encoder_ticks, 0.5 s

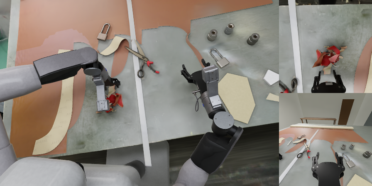R joints -4 11 34 -125 -2 47 51, 469 -318 151, 92 27 -27, 28 -96 0, 70. L joints -113 15 130 -86 -16 -22 -60, 423 50 23, 0 0 -100, -17 99 0, 54. Camera 148 -206 852, 28 14 -95, 4 -99 -13
2008,2172,2433,627,2030,2586,2625,70,765,2214,3523,1074,1865,1796,1368,54

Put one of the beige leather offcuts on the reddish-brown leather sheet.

2008,2172,2433,627,2030,2586,2625,70,775,2213,3526,1077,1875,1803,1377,52
